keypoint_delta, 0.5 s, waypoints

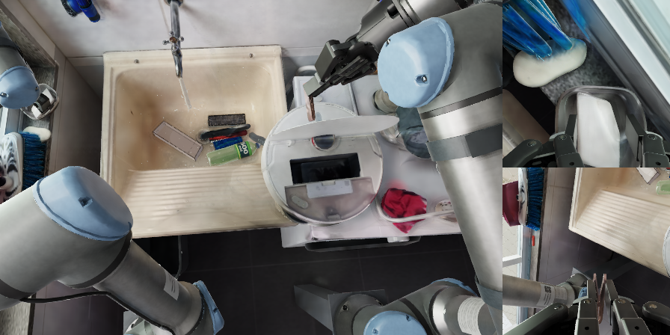R 122 477 273, -61 76 -23, 71 65 26, 11. L -555 832 412, -20 98 -5, -82 -14 56, 47. Camera 980, 4 96 27, 100 -4 0

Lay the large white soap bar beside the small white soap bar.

R500500500508507503493493497 L499512499496499503502500497
